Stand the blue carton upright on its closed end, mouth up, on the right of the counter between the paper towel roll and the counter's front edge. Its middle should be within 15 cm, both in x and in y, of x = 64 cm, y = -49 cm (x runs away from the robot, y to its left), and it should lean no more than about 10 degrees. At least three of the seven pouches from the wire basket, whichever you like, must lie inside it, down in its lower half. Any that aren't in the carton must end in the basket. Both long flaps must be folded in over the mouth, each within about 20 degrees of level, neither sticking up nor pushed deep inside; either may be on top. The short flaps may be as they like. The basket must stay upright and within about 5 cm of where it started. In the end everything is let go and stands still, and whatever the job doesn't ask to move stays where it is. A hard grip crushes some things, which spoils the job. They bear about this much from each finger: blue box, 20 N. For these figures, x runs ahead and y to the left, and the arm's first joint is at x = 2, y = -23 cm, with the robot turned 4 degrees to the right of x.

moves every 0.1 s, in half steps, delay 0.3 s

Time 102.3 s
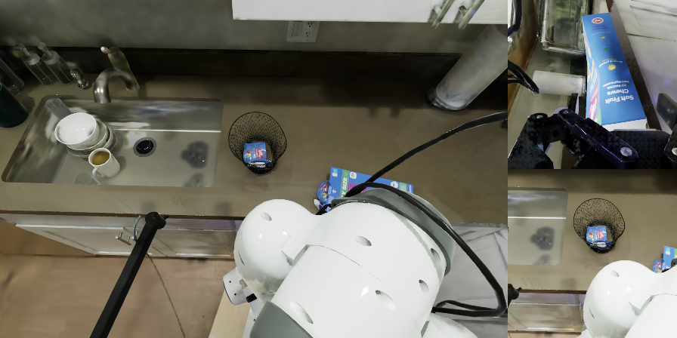C561 R567689302590509542497599484088e527566257

hold
R517504505507490495500
R536510510512480488500
R551514516516474483500
R561518517516472483500
R549516515512480486500
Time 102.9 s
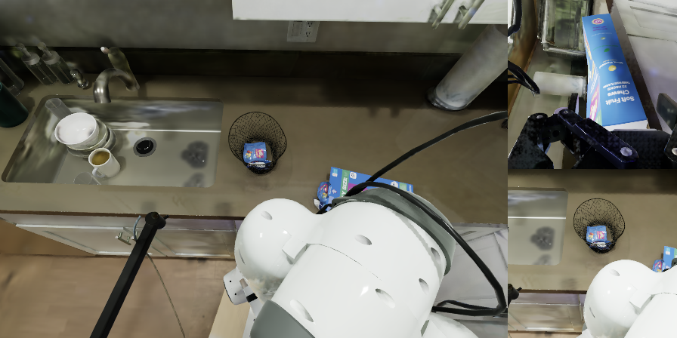C561 R568689302590508543498599486088e526567258

R541514518509484491500
R534510523507486493500
R532506525505488495500
R527504520503490495500
R525502518504492497500
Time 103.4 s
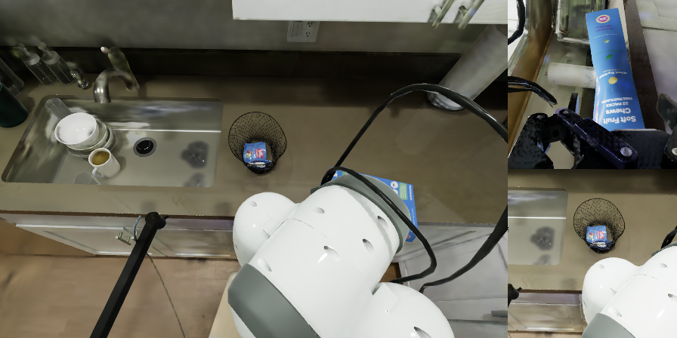C561 R576691304584496554508600494088e521574265

R523502517502494500500
R523502519502494500500
R523500519
R525500518
R521502515
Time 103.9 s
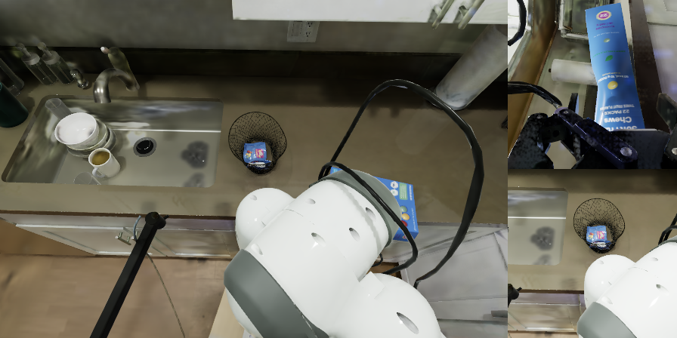C561 R580692306583494555510599496088e520576268

R516502512
R511502508
R509502509
R509502507
R509502507
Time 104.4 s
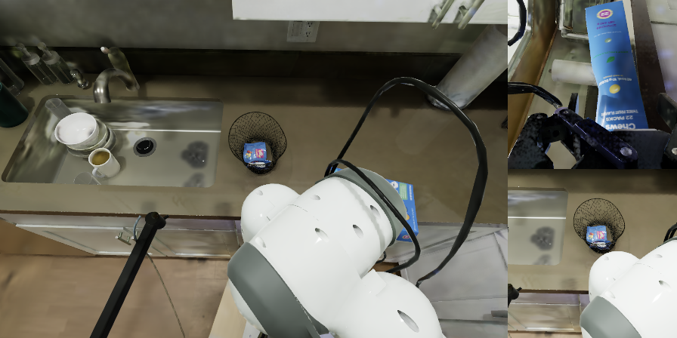C561 R582691308583494555510599497088e521576269

R509502505
R506502501
hold
hold
hold
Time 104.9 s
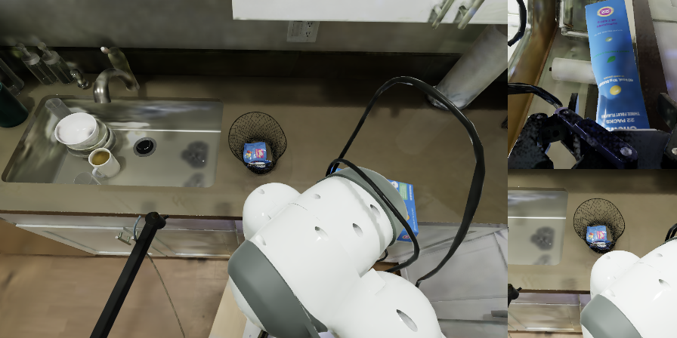C561 R583691309582493557510599497088e521576270

hold
hold
hold
hold
hold
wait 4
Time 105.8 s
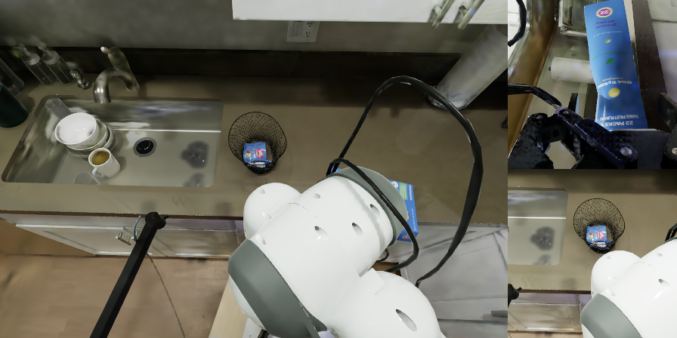C561 R583692309582494557510599497088e521576270

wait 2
R502500502
R503500506
R501500506
R501500504
R499500504
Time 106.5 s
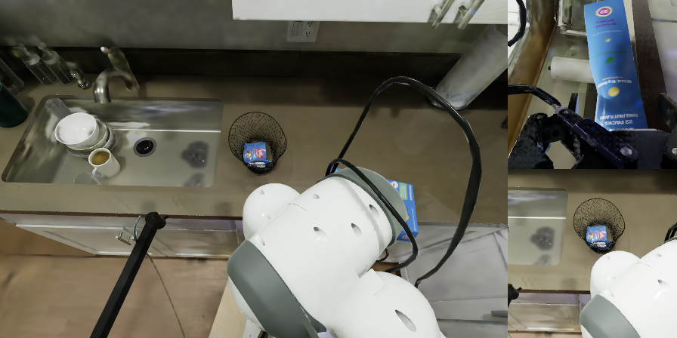C561 R583692309582494557510599497088e521576270

R499500504
R499500504
R499500504
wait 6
R500500500498500500460
R502500500498500500460
R502500500498500498462
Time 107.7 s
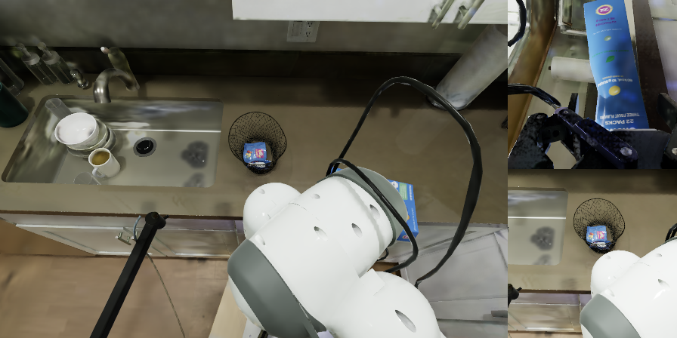C561 R583692309582494557510599497088e521576270

R502498500498500498473
R502500498498500498483
R502500498500500498493
hold
hold
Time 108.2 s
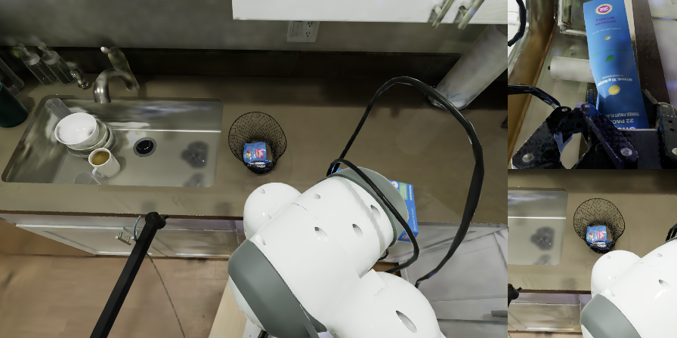C561 R583692309582494558510599497049e522576270

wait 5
R502488500501500504500
R503476504501500508500
R504466512504500512500
R505458519504502515500
R510454535505504519500
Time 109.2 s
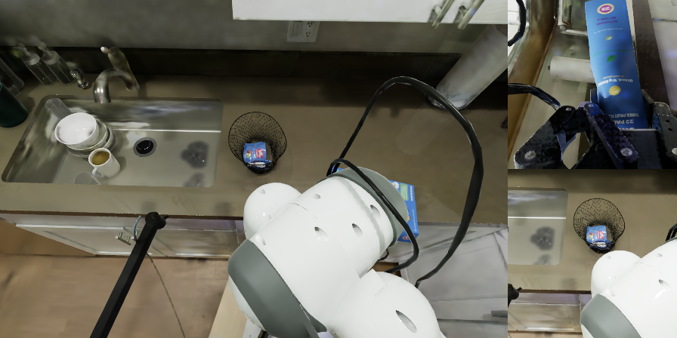C561 R583692309582494558510599496049e522575269

R513452544505504521500
R518450552506506523500
R518450552506506523500
R520454549505506521500
R518456548503504522500
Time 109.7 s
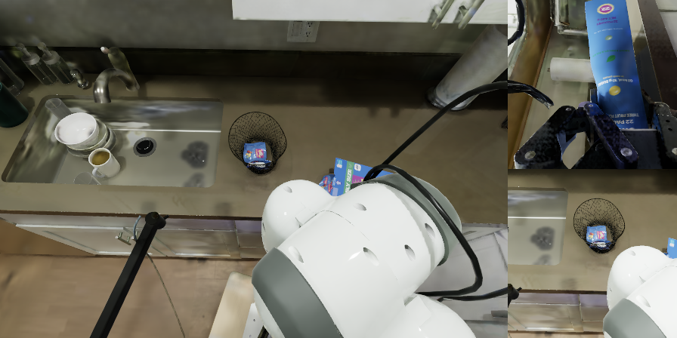C561 R585686315582499557502600500049e531568263

R524462549503506520500
R528468550503508518500
R536474559504512515500
R541482568504514514500
R548490575502518510500
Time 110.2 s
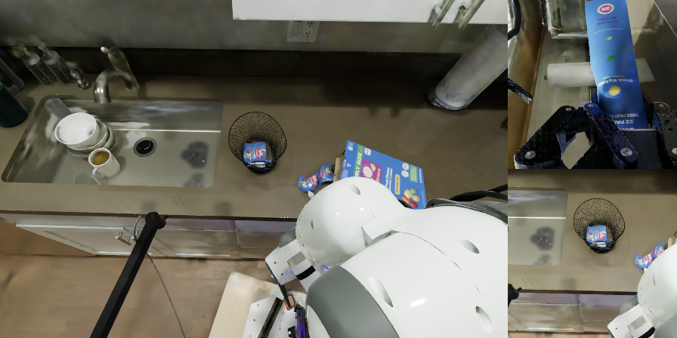C561 R589680323584505554492600502049e541561255

R555496580501520508500
R555502580501518506500
R550508575501516504500
R543514568501514504500
R527514552498508502500
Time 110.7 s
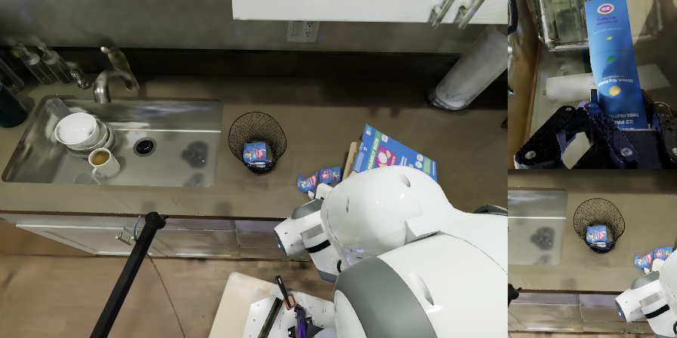C561 R599676333589510545486599506049e547559254

R519514546498508502500
R514512538498506502500
R514510536500506502500
R513510532500508502500
R513510530501508504500
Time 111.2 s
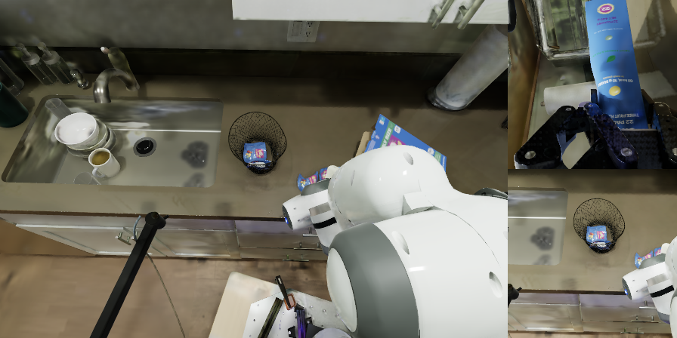C561 R606676341592511538486599507049e547562260

R511510529499508504500
R510510527499508504500
R510510525499508504500
R505510521499506504500
R501512516
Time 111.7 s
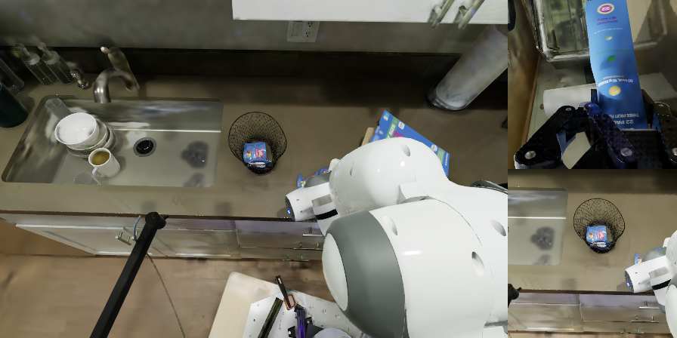C561 R609676345593510536486599508049e547564263

R498510512
R496510511
R496510511
R496508511
R497506509
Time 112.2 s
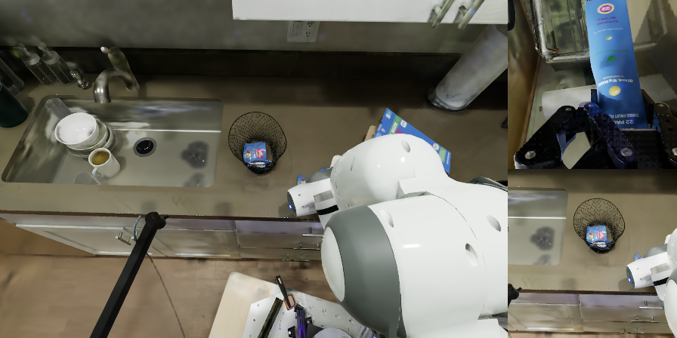C561 R610676347593511534485599508049e547564265

R497504507
R498504502
hold
hold
hold
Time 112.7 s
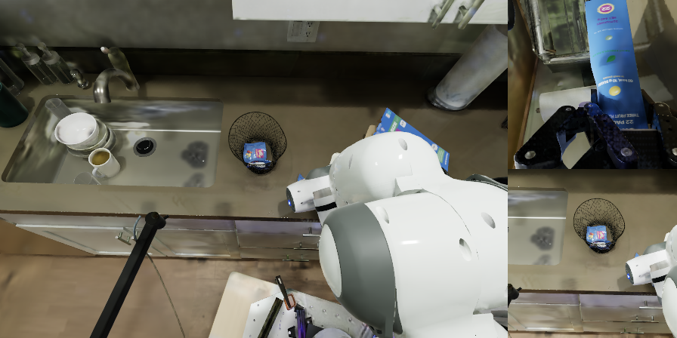C561 R610677348594513533484598508049e547565266

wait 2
R494502477499498496500
R491506455499496494500
R487508433497494492500
R484506422498492490500
R483500416500492490500
R481494416502490489500
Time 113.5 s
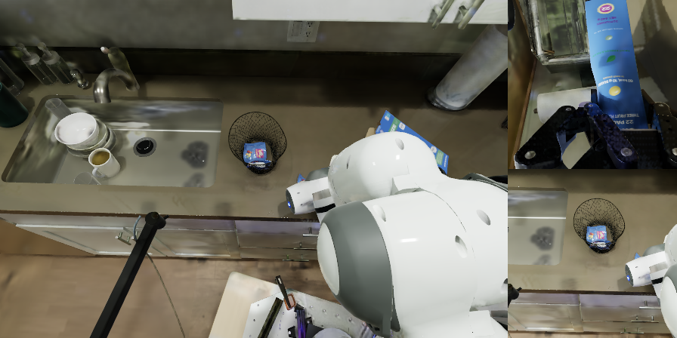C561 R610680344594513533484599505049e546565266

R479490418502490489500
R479488418504488489500
R483482442505490491500
R483482446505490491500
R484482452505490493500
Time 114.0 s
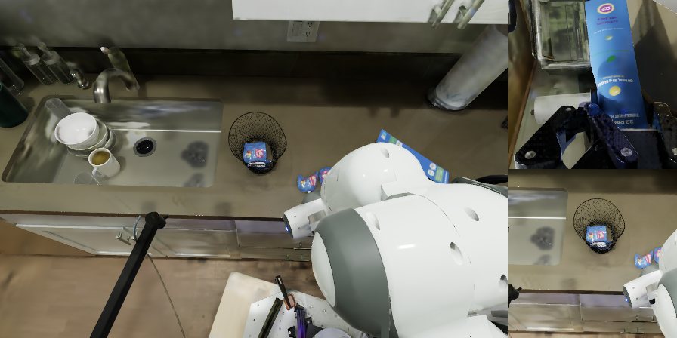C561 R608683332593510534489599501049e545565265

R484482452505490493500
R484482462507492495500
R484480466507492495500
R487480470507492495500
R487480470507494495500
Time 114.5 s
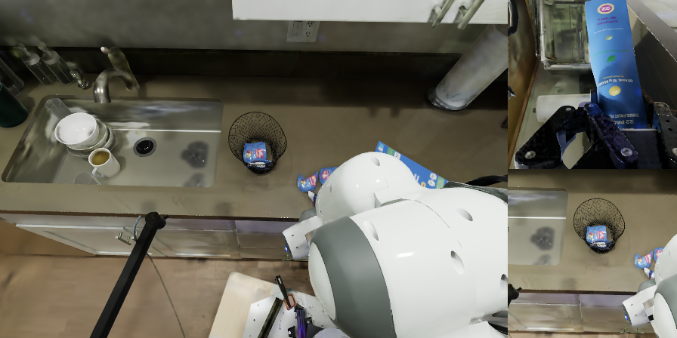C561 R606685322593508537492600499049e543564263

R487480472507494495500
R487480472507494495500
R487482472507494495500
R488482474507494495500
R491480479507494495500
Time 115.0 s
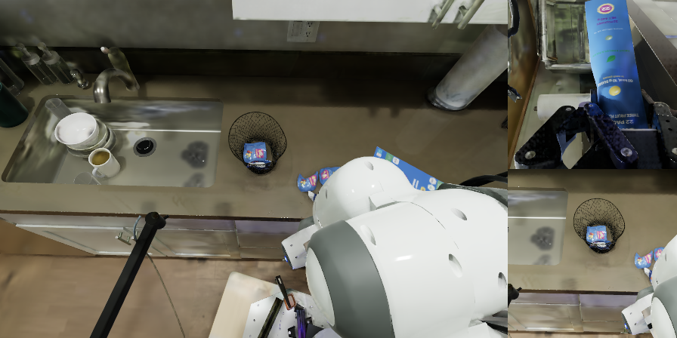C561 R606685318592507539493600498049e543564263

R492480485508496497500
R492480489508496497500
R493478491508496497500
R491478491508496497500
R491478491508496497500
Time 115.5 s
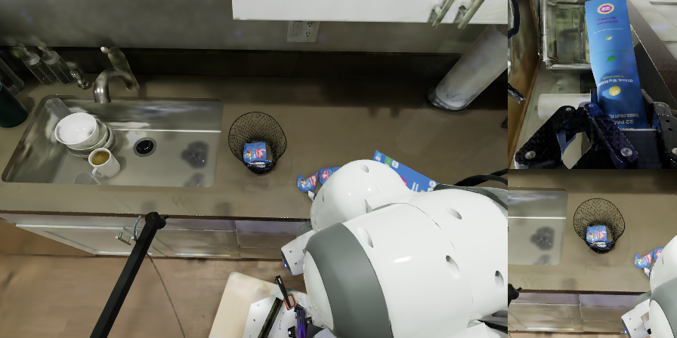C561 R605686316592506539494600497049e542564263

R493482493506496497500
R495488495
R497492496
hold
hold
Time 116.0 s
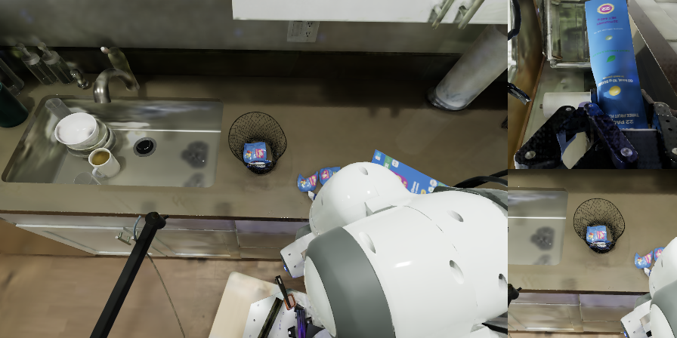C561 R604683315591504541496600500049e542564262

hold
hold
hold
hold
hold
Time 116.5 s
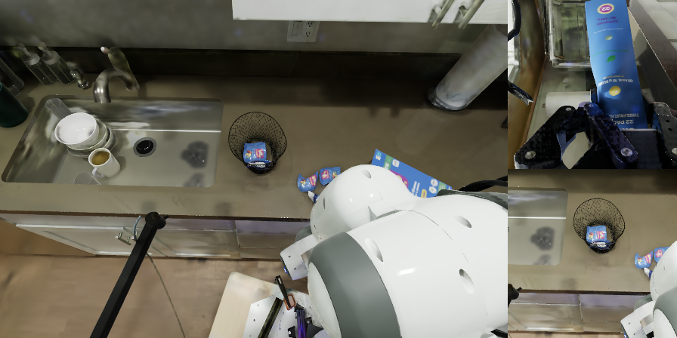C561 R604683315591504541496600501049e542563261

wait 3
R506510499502498498500
R512516496
R519520493503496493500
R525524492505496493500
R531524493505494491500
R535524492505494493500
R538526494505494493500
R540526494505494493500
R536528496505496493500
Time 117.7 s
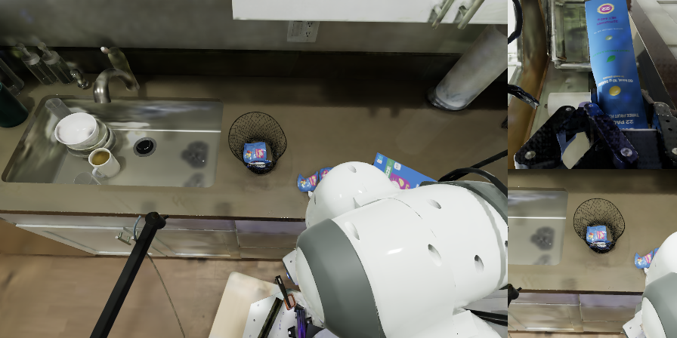C561 R607685312590500543499600503049e540567266

R534528497505496495500
R529526502503498495500
R527526504503498495500
R525526506
R523524506504498497500
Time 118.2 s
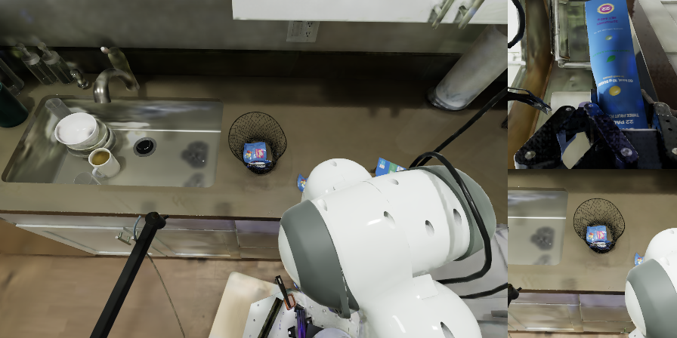C561 R610688310589496545503600505049e537572273

R521526505
R519526505504498497500
R517522505
R517518505
R515516506
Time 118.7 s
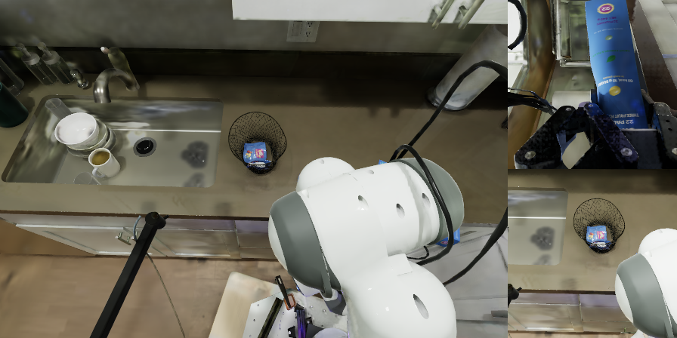C561 R612691310588493546505600507049e534577278

R513512506
R513512506500500502540
R513510504500500502540
R513510504500500502538
R511508502500500500528
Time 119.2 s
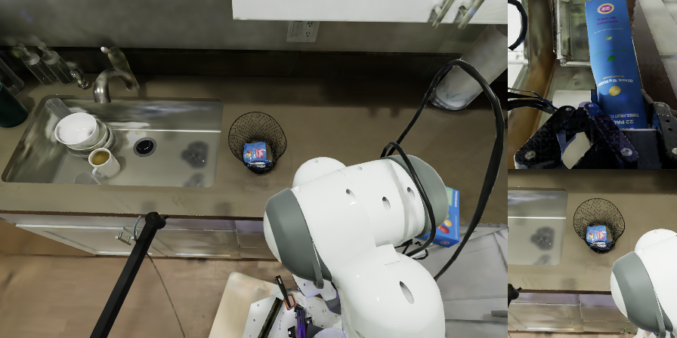C561 R612692310588491547506600507051e533579280

R506506501500500500518
R502502500500500500509
hold
hold
hold
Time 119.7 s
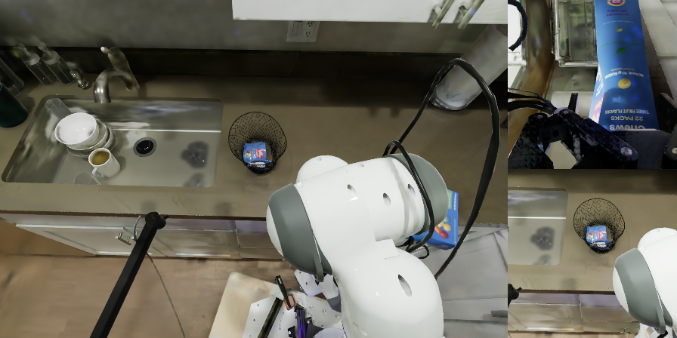C561 R614693310588492546505600507088e534580281

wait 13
R493500497
R489502494
R487504492
R484506488
R481508485
R481508483
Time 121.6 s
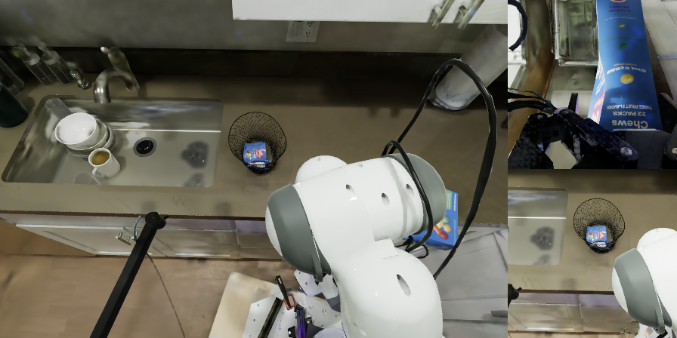C561 R613693311588492547505600508088e534580281

R485508484
R490506485
R494506487
R496506488
R496506488
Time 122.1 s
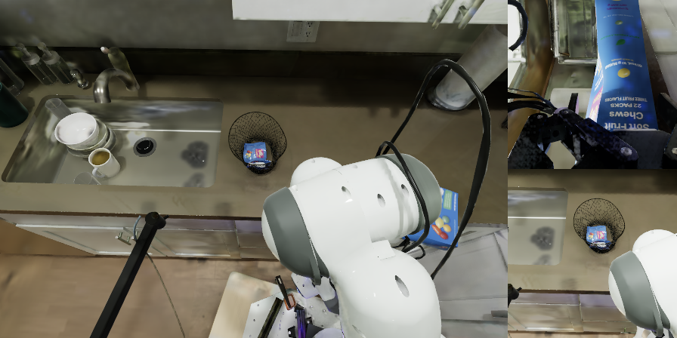C561 R611694310588492548505600507088e533580281

R496506488
R496506490
R499504494
R500504498
hold
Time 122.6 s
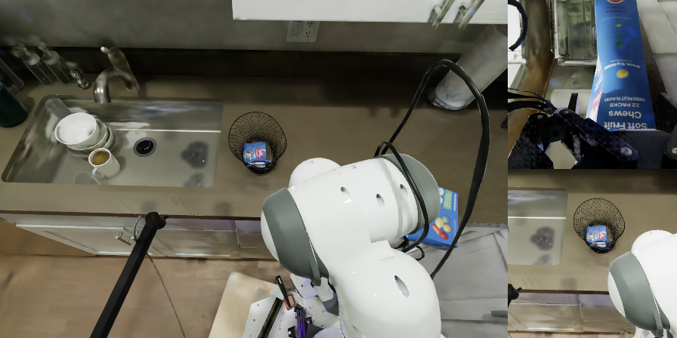C561 R610694309588492547505600507088e532581281

hold
hold
hold
hold
hold
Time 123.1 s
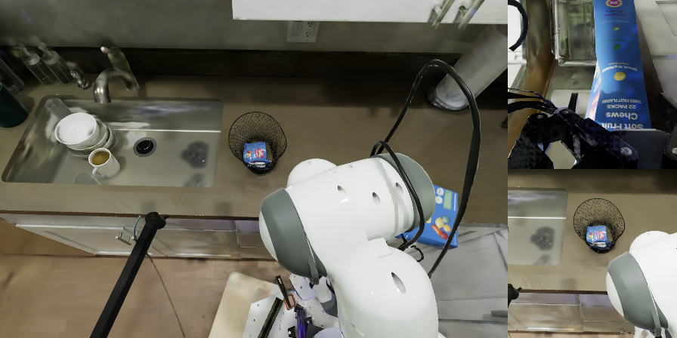C561 R610694308588492547505600507088e532581281

hold
hold
hold
hold
R477504483
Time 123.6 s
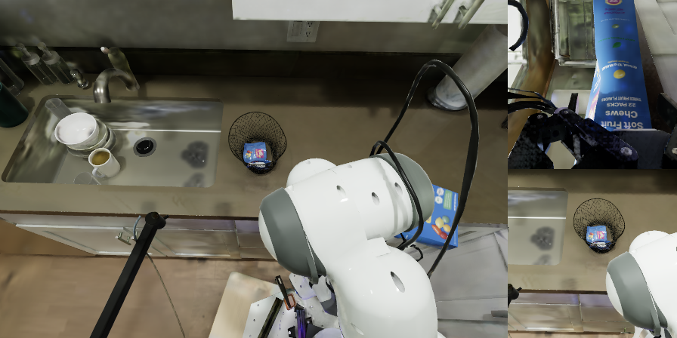C561 R610694309588492547505600508088e531582281

R451510469
R427512463498502502500
R411508463497502505500
R407496476496506511487
R405484487493510517487
R431478499494510515490
R434468508491516522500
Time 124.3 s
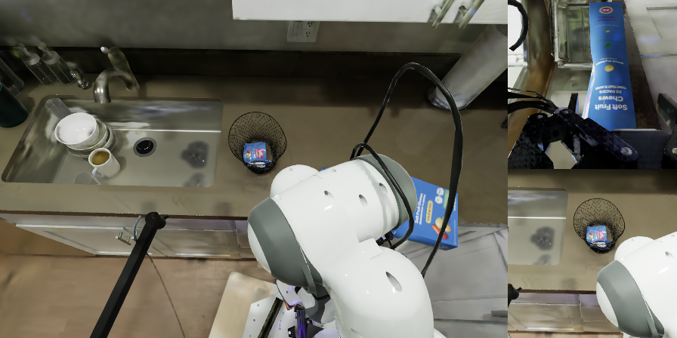C561 R599697302590494544504600507086e528581278

R433462513488520528500
R437466514486520528500
R430458521486520537500
R427454524484520541500
R446462519485514535500
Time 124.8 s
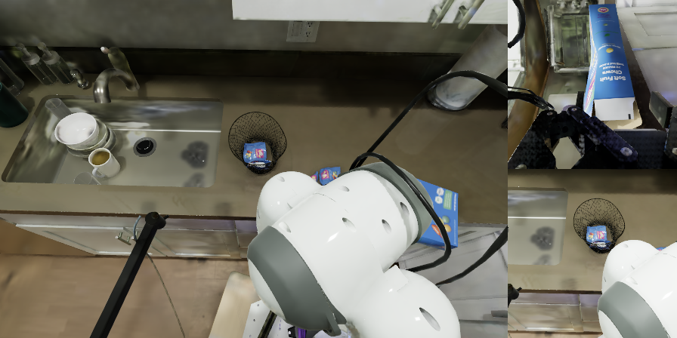C561 R585693302593503535495600504076e529572268

R451462524479508536500
R458464527472504539500
R463468532466498544500
R468464540465494548500
R478464542468488552500
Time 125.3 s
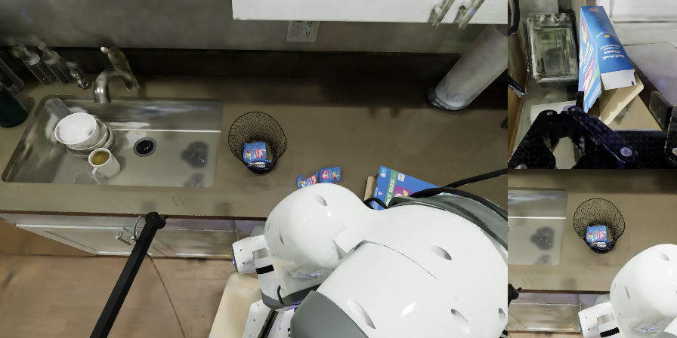C561 R574687306594524525477597496076e539560251

R486466541470486553500
R490468538472484555500
R491470532472482555500
R489472530474480555500
R487474530474478553500
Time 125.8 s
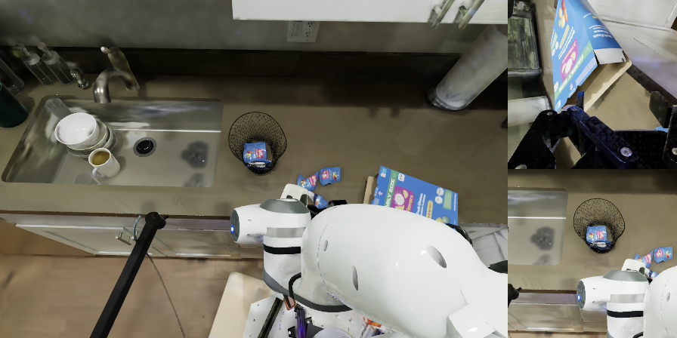C561 R568682314582554520451584476076e551555235

R485476533476476552500
R483476535478476552500
R482474541480476552500
R483472543480476552500
R483472545482476551500
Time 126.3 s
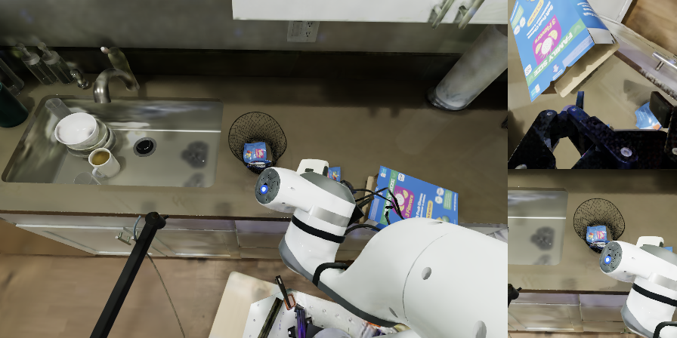C561 R565679320559580515431559458076e561554223

R481472548482476551500
R484478537490480536500
R484480537491480534500
R483484533493482532500
R483484533493482532500
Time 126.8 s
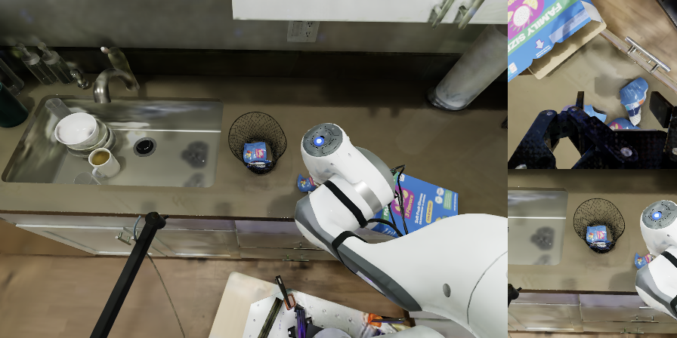C561 R562675326530595507422529445076e567554220

R491486530496486523500
R494488529497488519500
R494490527497488519500
R494490529495486519500
R498490529493486521500
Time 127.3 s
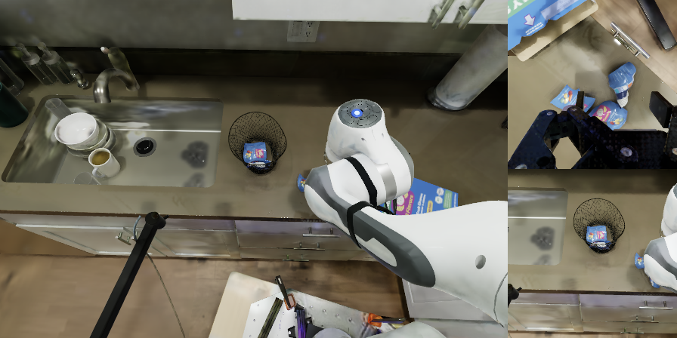C561 R559673329513599503422512438076e570555221

R500490526495488517500
R505492519496460511500
R506492515497432505500
R506494509498412500500
R505494507498402500500
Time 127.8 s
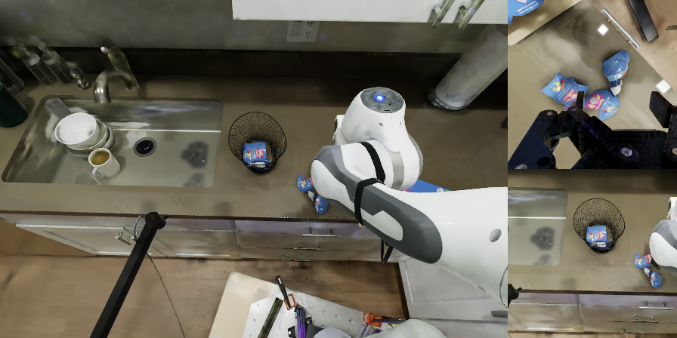C561 R557672332501600501427501432076e571555224

R507494507500428500500
R511492506500456498500
R513492506500478498500
R515492506502486498500
R515492506502490498500
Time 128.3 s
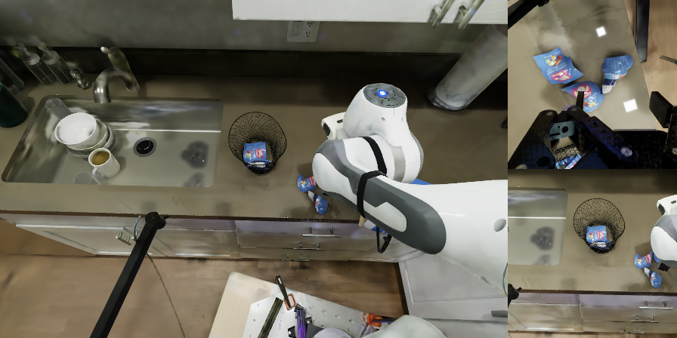C561 R556672333499600500464499407076e572555226

R515492506502494498500
R513492504
R509494503
R502494500
hold
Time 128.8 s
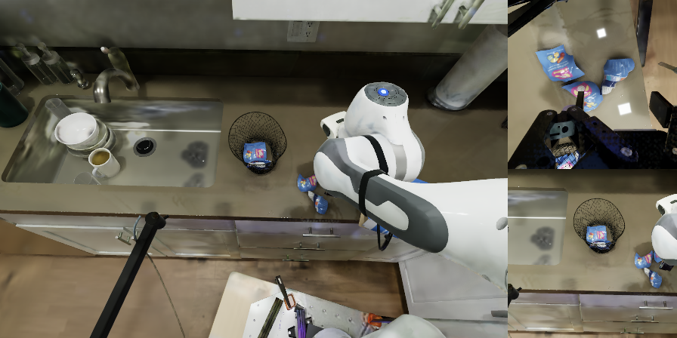C561 R558672333500600500469500405076e573555226

hold
hold
hold
hold
hold
